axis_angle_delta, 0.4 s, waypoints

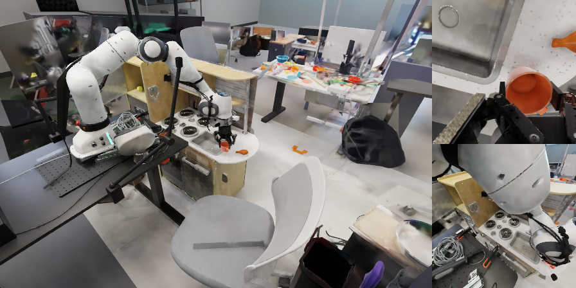R 534 -388 69, 3 -5 -100, 37 -93 5, 58. Camera -317 -1081 903, 60 54 -60, 67 -74 1

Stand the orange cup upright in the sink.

position: 1.7 13.5 -6.5; rotation: 0.15 -0.09 0.98 2.8; gripper: 1.8
